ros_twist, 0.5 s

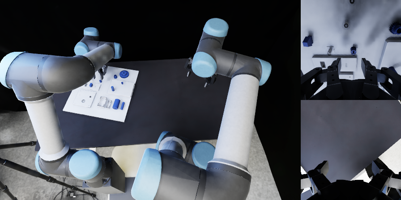R 323 -254 313, 0 0 -100, -69 -73 0, 85. L 560 280 64, -31 9 -95, -25 -97 -1, 41. Camera -166 -8 1007, 49 -3 -87, -6 -100 0

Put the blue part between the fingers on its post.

right_twist: {linear: {x: 0.000, y: 0.000, z: 0.000}, angular: {x: 0.00, y: 0.00, z: 0.00}}
right_gripper: {position: 0.085}
left_twist: {linear: {x: 0.078, y: -0.244, z: -0.007}, angular: {x: -0.13, y: -0.48, z: 0.00}}
left_gripper: {position: 0.050}
